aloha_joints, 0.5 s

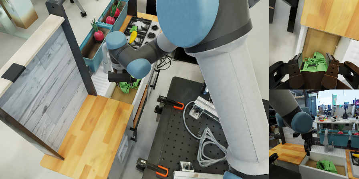R joints -210 -47 107 -149 -94 221, 561 -187 448, -6 -5 -100, 94 33 -7, 52. Camera 314 304 1227, 20 -51 -83, -93 -37 0
[-3.662, -0.813, 1.864, -2.601, -1.644, 3.860, 0.61]

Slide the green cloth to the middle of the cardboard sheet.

[-3.720, -1.137, 2.034, -2.513, -1.536, 3.501, 1.00]
